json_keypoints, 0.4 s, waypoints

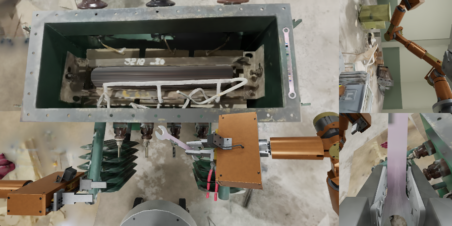R 481 -159 945, -6 91 -42, 86 -16 -48, 13. L 377 77 952, 1 -100 0, -5 0 100, 68. Camera 535 -126 1404, 7 5 -100, 1 -100 -5
{"right": {"points": [488.7, -268.0, 994.9, 466.9, -156.6, 952.8, 495.1, -161.7, 937.1]}, "left": {"points": [376.6, 196.5, 952.0, 375.2, 76.6, 996.3, 379.6, 76.5, 908.3]}}

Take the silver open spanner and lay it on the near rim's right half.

{"right": {"points": [542.1, -318.4, 1045.1, 518.7, -237.6, 959.0, 537.9, -240.0, 953.9]}, "left": {"points": [370.7, 196.4, 950.3, 371.6, 76.5, 994.5, 371.5, 76.3, 906.7]}}
